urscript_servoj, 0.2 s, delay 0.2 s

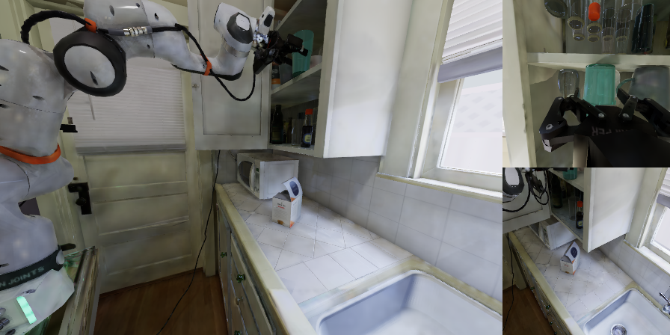R joints -36 25 36 -57 -47 152 31, 827 -178 727, 92 -33 -23, 33 94 -1, 88. Camera 216 -617 415, 62 76 -19, 78 -63 1
servoj([-0.6207, 0.4442, 0.6366, -0.9863, -0.8159, 2.6484, 0.5428])
rq_move(0)

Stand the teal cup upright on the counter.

servoj([-0.5601, 0.5293, 0.6233, -0.8564, -0.8388, 2.6119, 0.5196])
rq_move(12)
